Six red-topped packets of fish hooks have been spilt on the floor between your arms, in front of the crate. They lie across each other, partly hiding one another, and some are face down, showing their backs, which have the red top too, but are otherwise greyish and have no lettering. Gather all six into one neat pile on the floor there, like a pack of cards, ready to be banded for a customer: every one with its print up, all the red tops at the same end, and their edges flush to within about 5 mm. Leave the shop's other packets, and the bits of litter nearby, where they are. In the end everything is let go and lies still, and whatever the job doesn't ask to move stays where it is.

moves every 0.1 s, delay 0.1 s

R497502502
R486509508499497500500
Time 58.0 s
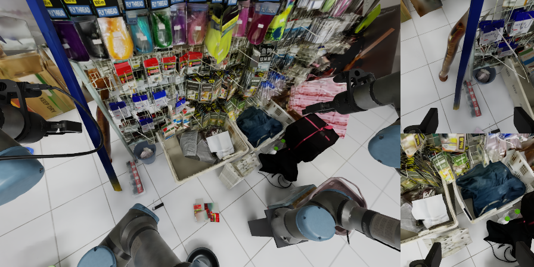C556 R618608360494589546599499515087 L398606321490587548598501519088

R470520516498494500500
R452532523497490499500
R436544526497488499500
R421556525496485498500
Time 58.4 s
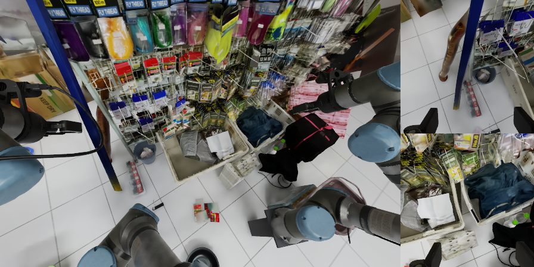C556 R604618367490590543597499525087 L398606321490587548598501519088

R408569519495483498500
R398580509494480497500
R392591495494478497500
R390600478494477497500
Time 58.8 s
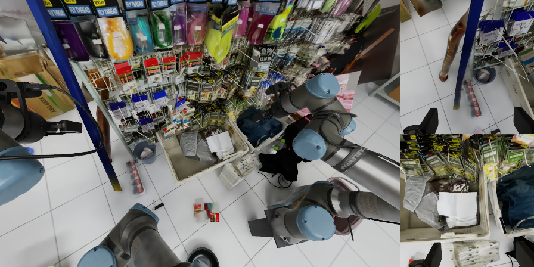C556 R569645371484593533588498547087 L398606321490587548598501519088

R393607459494476496500
R433571467496484497500
R439573456496483496500
R442582442496481496500
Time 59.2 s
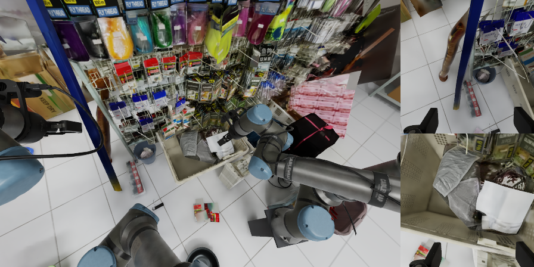C556 R541673360481595524575498566087 L398606321490587548598501519088

R448575446496483496500
R461573439497483496500
R469578428497481496500
R474571433497482496500
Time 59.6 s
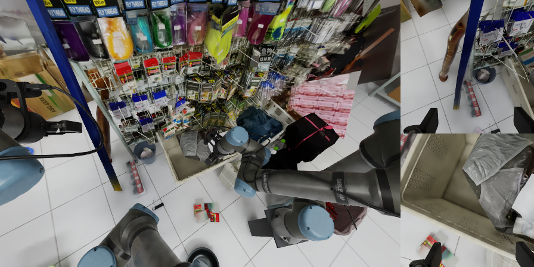C556 R522704335482597515556498583087 L398606321490587548598501519088

R487565433497483496500
R497566426497481495500
R506588399496474492500
R521577408497475492500
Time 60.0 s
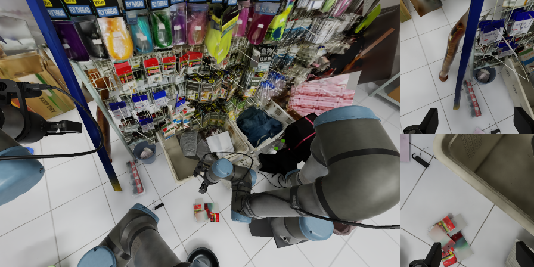C556 R520730308485599507534499594087 L398606321490587548598501519088

R533566418498476493500
R541555429498477493500
R544543441499479494500
R544534452499481494500
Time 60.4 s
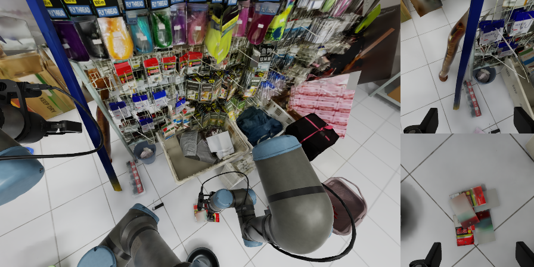C556 R533751281493600501506500600087 L398606321490587548598501519088

R542526463500484495500
R537519472500486495500
R530513480500489496500
R522508487500492497500
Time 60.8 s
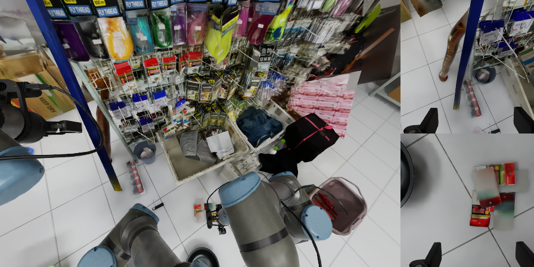C556 R546759269499600500487500599087 L398606321490587548598501519088

R513504493500495499500
R506502497
R502501499
hold
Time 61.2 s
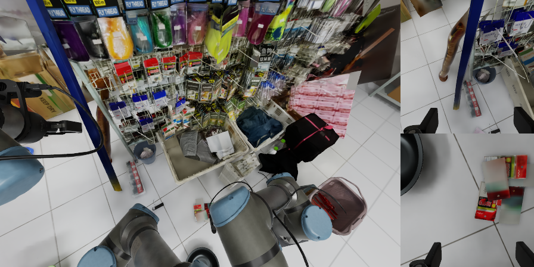C556 R550760268500600500483500599087 L398606321490587548598501519088

hold
hold
R494507501500499500500
R479526505500496500500
R462551513500492500500
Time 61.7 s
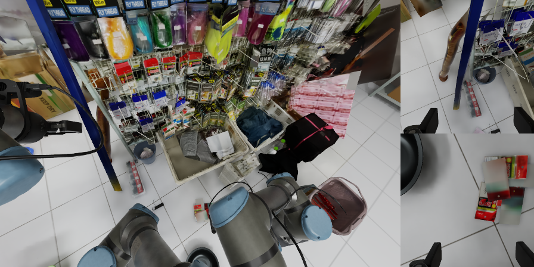C556 R547763268500600500482500598087 L398606321490587548598501519088

R451571523500489500500
R452578530500489499500
R460571532500490499500
R475550524500493499500
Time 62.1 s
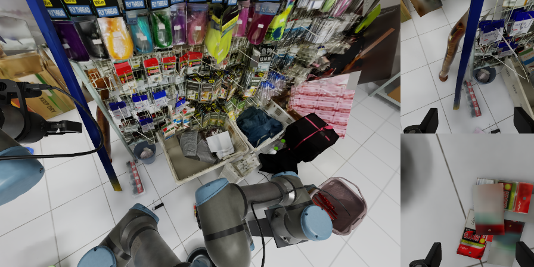C556 R530788277500600500469500595087 L398606321490587548598501519088

R490524513500496500500
R498507503
hold
hold
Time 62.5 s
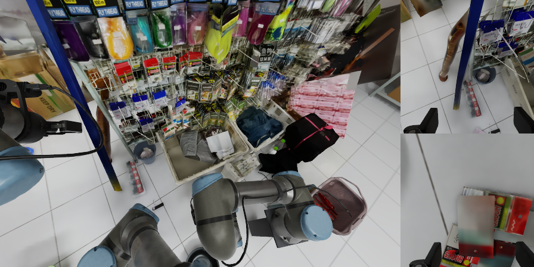C556 R528794280500600500466500594087 L398606321490587548598501519088

hold
L494506498498499499500
L477523493494497497500
L454549482487494493500
L434576467480491488500
L425597447475490482500
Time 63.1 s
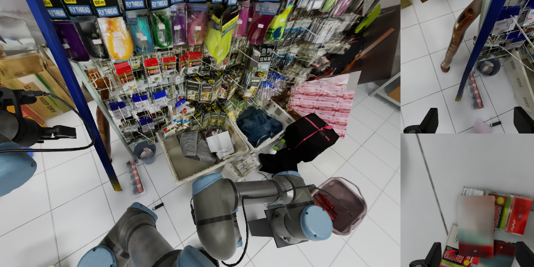C556 R528794280500600500466500594087 L385620315494593536597496525088

L428612426473489477500
L457575445483493483500
L469578433483494479500
L482585416483495472500
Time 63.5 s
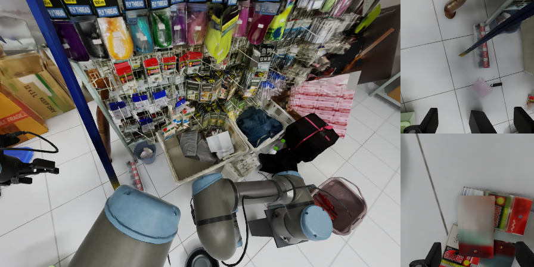C556 R528794280500600500466500594087 L367650295513598512591483537088

L485577424485495475500
L505569422489496472500
L523567417493496467500
L545584390494495453500
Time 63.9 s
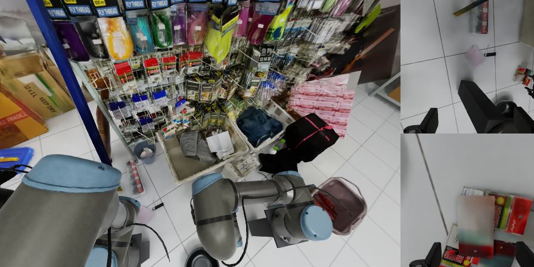C556 R528794280500600500466500594087 L365680263550586497577457548088

L562565406502496454500
L572547424509497456500
L573531443514497460500
L568518459517497466500
